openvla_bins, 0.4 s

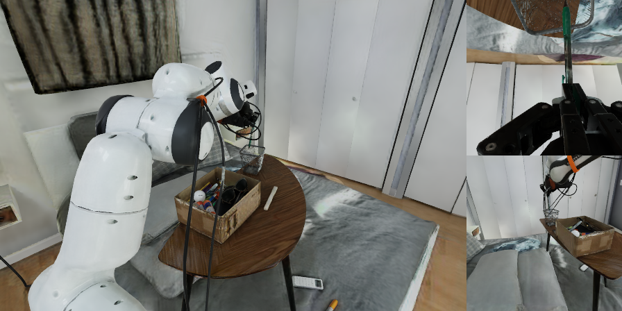R 82 -139 1069, 43 44 79, -79 -25 56, 8. Camera 590, -5 -89 -45

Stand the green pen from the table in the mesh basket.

128 127 132 129 128 126 1
